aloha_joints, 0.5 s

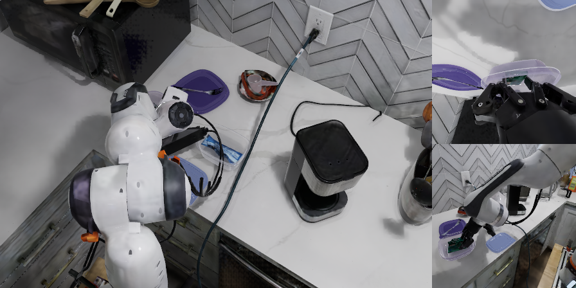R joints 21 9 10 -129 69 165 -90, 552 314 25, 34 49 -80, -83 56 -1, 58. Camera -156 -248 1237, 49 24 -84, 44 -90 0
[0.371, 0.150, 0.166, -2.260, 1.197, 2.878, -1.562, 0.66]

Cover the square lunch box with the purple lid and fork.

[0.377, 0.061, 0.112, -2.254, 0.911, 2.778, -1.286, 0.73]
